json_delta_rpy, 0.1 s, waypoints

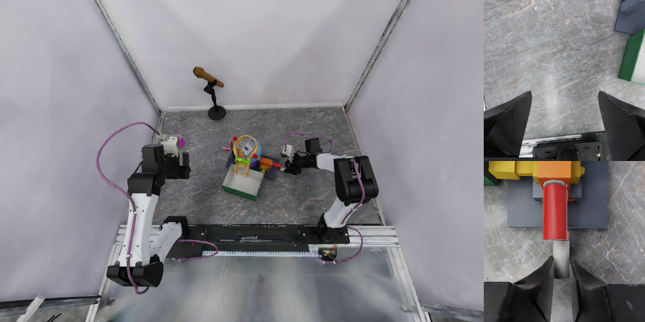R 316 -168 29, 23 73 -64, 95 -31 0, 17. L 216 293 238, 71 -7 -70, -10 -100 0, 77. Camera -173 0 971, 50 5 -87, 1 -100 -5

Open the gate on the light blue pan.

{"right": {"position": {"x": 27.1, "y": -5.0, "z": 19.2}, "rotation": {"roll": 0.2, "pitch": -3.2, "yaw": -0.2}, "grip": 0.00}, "left": {"position": {"x": 0.1, "y": 0.6, "z": -0.5}, "rotation": {"roll": 0.1, "pitch": 0.2, "yaw": 0.2}, "grip": 0.92}}
